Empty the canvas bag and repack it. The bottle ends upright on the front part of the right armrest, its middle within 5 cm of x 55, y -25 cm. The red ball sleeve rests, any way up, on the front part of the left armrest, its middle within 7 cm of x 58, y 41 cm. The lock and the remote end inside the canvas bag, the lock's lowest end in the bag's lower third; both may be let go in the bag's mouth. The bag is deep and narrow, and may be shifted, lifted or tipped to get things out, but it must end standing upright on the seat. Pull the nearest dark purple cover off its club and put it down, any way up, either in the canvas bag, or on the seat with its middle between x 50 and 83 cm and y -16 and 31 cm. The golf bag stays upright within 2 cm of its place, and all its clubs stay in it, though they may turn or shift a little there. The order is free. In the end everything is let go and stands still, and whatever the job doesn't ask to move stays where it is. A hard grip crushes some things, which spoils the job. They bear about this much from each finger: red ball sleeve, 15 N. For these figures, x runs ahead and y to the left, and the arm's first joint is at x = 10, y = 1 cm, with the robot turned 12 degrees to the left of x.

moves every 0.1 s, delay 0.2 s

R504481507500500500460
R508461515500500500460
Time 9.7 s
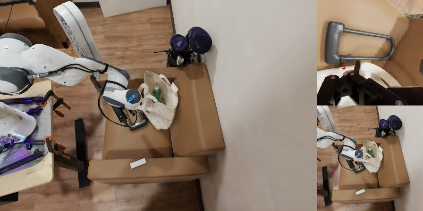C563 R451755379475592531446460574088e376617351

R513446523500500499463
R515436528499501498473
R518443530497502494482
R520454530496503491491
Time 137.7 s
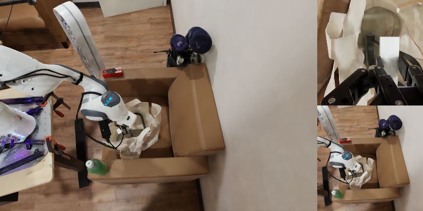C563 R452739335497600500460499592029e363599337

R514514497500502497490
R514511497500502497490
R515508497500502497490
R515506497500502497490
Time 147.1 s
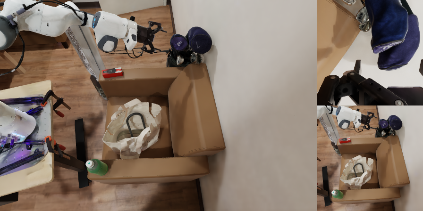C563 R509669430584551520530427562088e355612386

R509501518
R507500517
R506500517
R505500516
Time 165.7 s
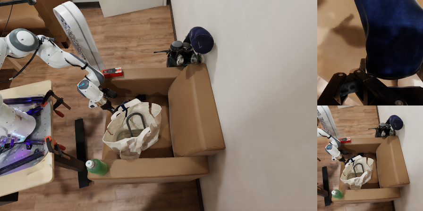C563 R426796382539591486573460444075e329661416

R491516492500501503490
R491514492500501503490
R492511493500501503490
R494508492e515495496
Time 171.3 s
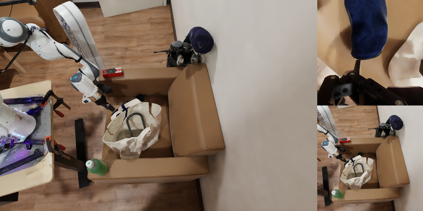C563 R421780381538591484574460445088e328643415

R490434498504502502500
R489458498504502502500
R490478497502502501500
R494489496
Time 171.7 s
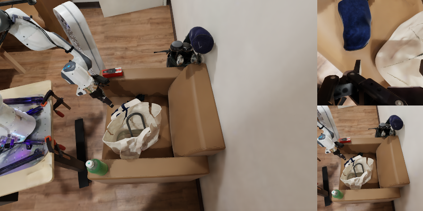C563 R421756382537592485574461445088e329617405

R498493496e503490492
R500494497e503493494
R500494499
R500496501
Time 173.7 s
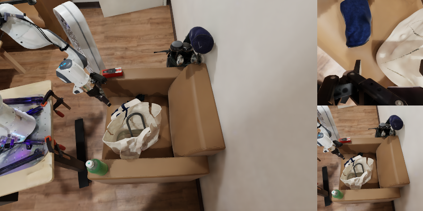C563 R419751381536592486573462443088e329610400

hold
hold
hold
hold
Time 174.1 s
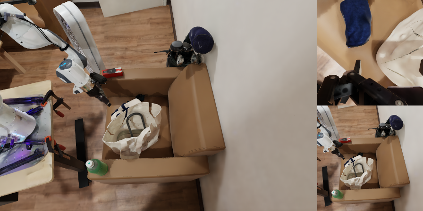C563 R419751381536592486573462443088e329610400

done
